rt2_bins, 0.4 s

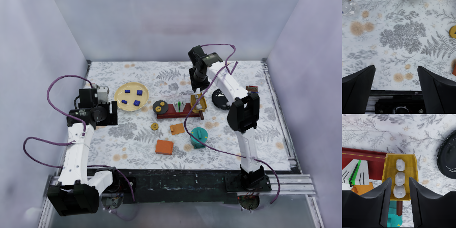R 443 -98 146, 36 6 -93, 16 -99 -1, 27. L 244 318 193, 57 0 -82, 0 -100 0, 68. Camera -174 26 968, 50 1 -87, -1 -100 -2

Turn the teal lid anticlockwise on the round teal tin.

0 128 128 128 128 128 128 181 128 128 128 128 128 128 63
